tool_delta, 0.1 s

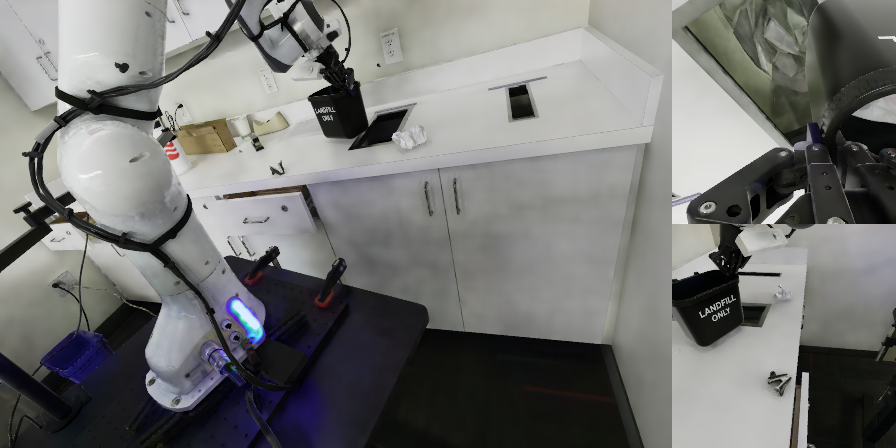R -18 214 1117, 32 89 31, -64 -4 77, 8. Camera 374, -16 51 84, 95 30 0

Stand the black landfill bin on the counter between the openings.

R492499476500501500492
